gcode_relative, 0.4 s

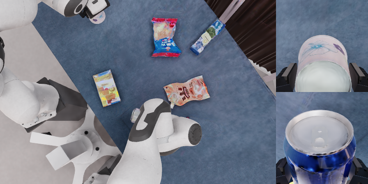R 328 -95 88, -29 40 -87, -81 -59 0, 61. L 420 405 140, 0 0 -100, -100 0 0, 60. Camera 307 -93 1214, 5 10 -99, 81 -58 -1

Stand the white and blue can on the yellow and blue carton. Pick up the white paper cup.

T1 G91 G1 X-8.1 Y26.7 Z5.2 A-8.6 B-6.3 C10.2 S61.3
T2 G91 G1 X0.0 Y0.0 Z0.0 A0.0 B0.0 C0.0 S59.9
